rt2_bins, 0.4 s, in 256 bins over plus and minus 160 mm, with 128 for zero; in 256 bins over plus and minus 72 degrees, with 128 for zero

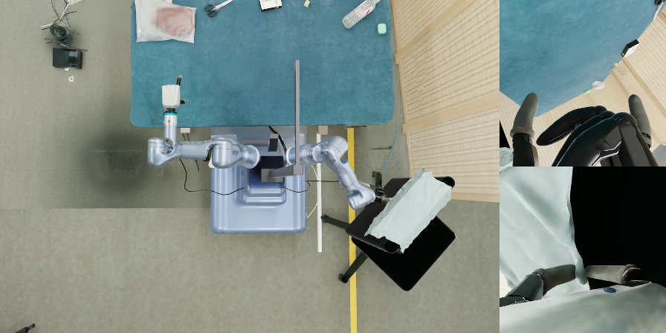R -222 -625 76, -45 -80 41, -20 -35 -91, 8, tips 0 100 110, -14 113 139, -27 84 109, -35 83 78, -49 86 64. L 320 411 205, 47 -67 -57, 85 18 50, 98, tips 30 66 140, 39 151 145, 49 71 98, 49 79 70, 61 81 55. Camera -123 196 1939, 4 -6 -100, -1 -100 6

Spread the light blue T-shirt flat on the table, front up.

0 137 130 160 128 128 128 255 128 128 128 128 128 128 128 128 128 128 128 128 128 128 128 128 128 128 128 128 128 0 128 128 128 128 128 128 128 128 128 128 128 128 128 128 128
